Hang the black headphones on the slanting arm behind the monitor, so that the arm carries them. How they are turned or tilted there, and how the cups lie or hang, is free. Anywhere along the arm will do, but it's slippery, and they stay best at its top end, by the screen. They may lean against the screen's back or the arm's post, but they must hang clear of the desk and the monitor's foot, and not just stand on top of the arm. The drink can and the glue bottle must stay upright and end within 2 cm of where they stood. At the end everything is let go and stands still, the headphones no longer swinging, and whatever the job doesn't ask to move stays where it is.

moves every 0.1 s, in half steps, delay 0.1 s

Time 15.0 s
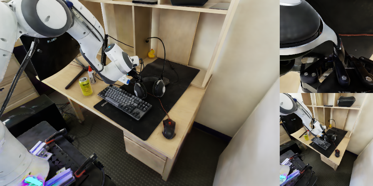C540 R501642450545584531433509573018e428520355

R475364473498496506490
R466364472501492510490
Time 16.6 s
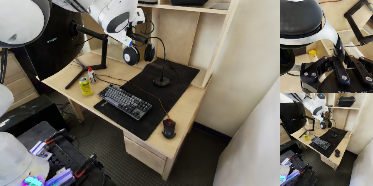C540 R478569456485570569416454528018e443499306

R484476509505490510490
R484490505500492508490
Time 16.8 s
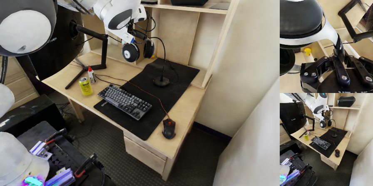C540 R478565457481567571416451524018e446501304

R484492503498494506490
R486488503496496504490
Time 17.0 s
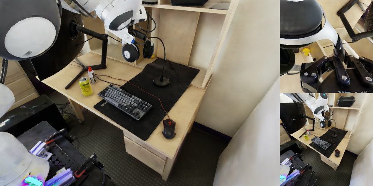C540 R477565457479566572417449522018e447502304

R490488503
R496492502
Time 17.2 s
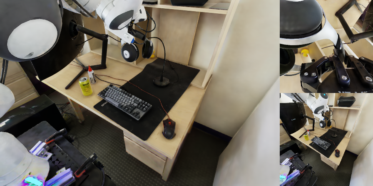C540 R476564457477566571417448521018e447502304

hold
hold
